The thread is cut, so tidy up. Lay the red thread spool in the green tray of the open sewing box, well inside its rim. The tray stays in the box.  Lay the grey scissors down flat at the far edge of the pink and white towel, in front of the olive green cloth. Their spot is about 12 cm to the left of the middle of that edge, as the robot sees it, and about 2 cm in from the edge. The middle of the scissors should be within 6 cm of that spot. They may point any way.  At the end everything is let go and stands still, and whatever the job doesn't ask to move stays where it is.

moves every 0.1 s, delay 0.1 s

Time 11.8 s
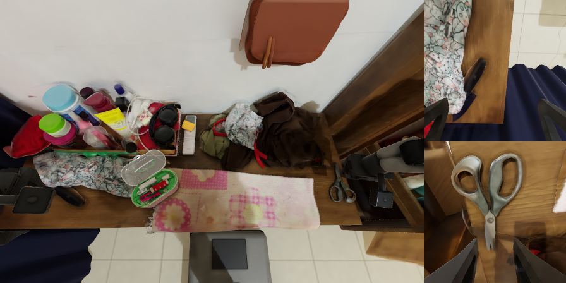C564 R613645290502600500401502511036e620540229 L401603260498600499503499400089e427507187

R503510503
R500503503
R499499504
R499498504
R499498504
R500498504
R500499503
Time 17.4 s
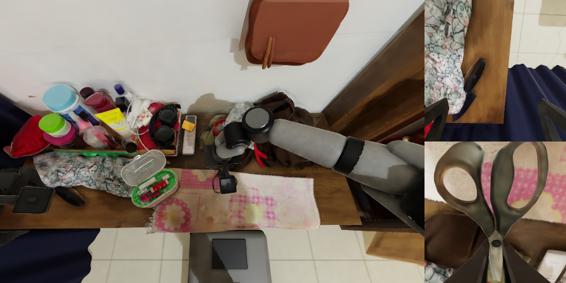C564 R501642299501600501401501486013e571557257 L401602260498600499503499400089e427507187

R463534499499497501490
R482530499
R493524498
R497513499
R497508499
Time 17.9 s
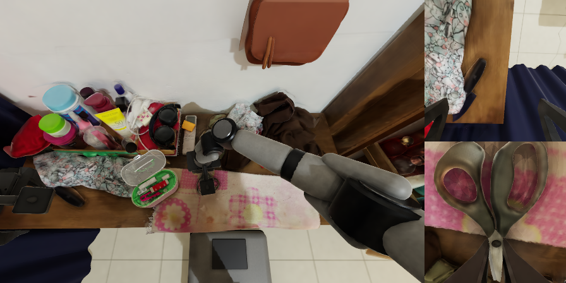C564 R492655299501600500401501484013e555563256 L401602260498600499503499400089e427507187

R498502500
hold
hold
hold
R501501500501499499527
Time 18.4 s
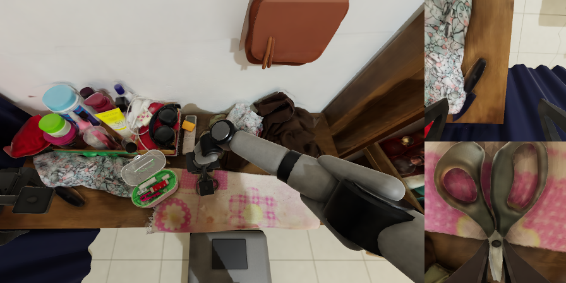C564 R491655299500600500401500483013e553564256 L401602260498600499503499400089e427507187

R501501500501500499527
R501501500500500500523
R500500500500500500505
hold
hold
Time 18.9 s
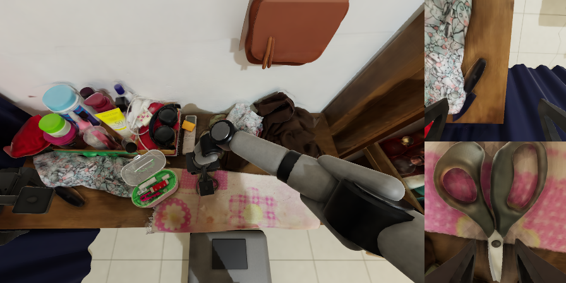C564 R491655299500600500401500483039e555563256 L401602260498600499503499400089e427507187

hold
R500493500
R500486500
R509467497
R519450497
R531455496
R538468496
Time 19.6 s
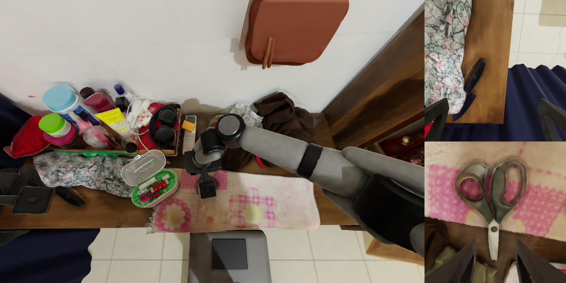C564 R494639296498600500402498482039e566559257 L401602260498600499503499400089e427507187

R535483493
R527489494
R514492499
R505495500
R501498500
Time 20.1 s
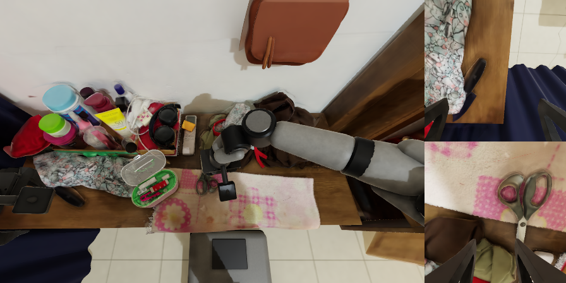C564 R505634293500600500401500483039e578553257 L401602260498600499503499400089e427507187

R500498500
hold
R501498500
hold
hold
hold
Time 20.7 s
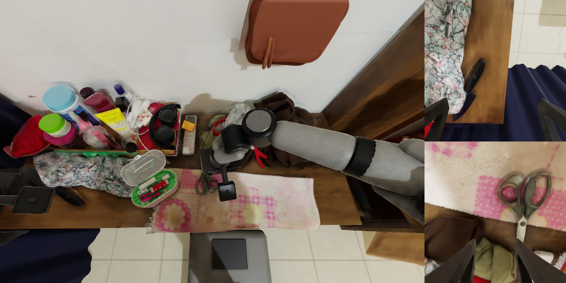C564 R505634293500600500401500483039e578552257 L401602260498600499503499400089e427507187

hold
hold
hold
hold
hold
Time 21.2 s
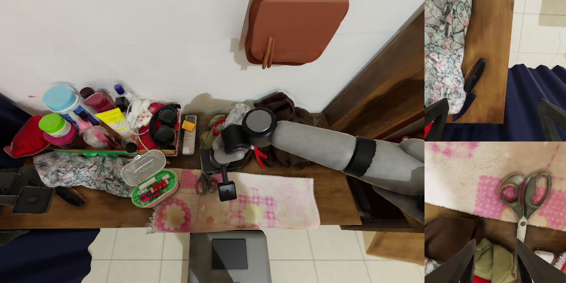C564 R505634293500600500401500483039e578552257 L401602260498600499503499400089e427507187

hold
hold
hold
hold
hold
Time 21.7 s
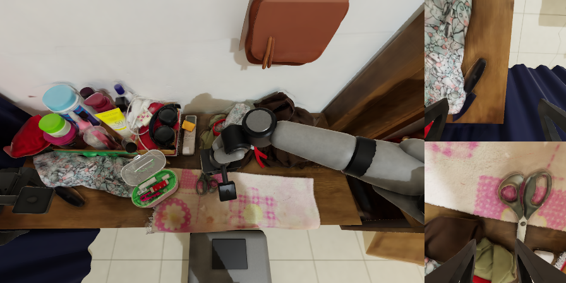C564 R505634293500600500401500483039e578552257 L401602260498600499503499400089e427507187

done
